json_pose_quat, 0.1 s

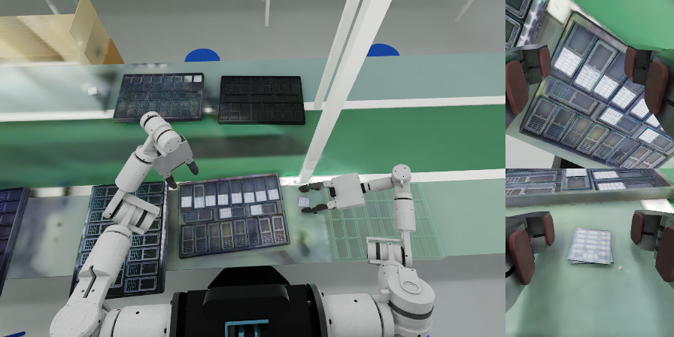R 494 -290 28, 1 88 -47, 100 -3 -3, 101. L 583 278 159, 1 -1 -100, 55 -84 1, 102. Camera 48 -6 1288, 45 -3 -89, -5 -100 1
{"right": {"position": [0.494, -0.290, 0.028], "rotation": [0.370, -0.619, -0.592, -0.360], "gripper": 0.101}, "left": {"position": [0.583, 0.278, 0.159], "rotation": [0.005, 0.958, 0.286, 0.006], "gripper": 0.102}}

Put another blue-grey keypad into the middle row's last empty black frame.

{"right": {"position": [0.494, -0.291, 0.027], "rotation": [0.368, -0.622, -0.589, -0.361], "gripper": 0.067}, "left": {"gripper": 0.101}}
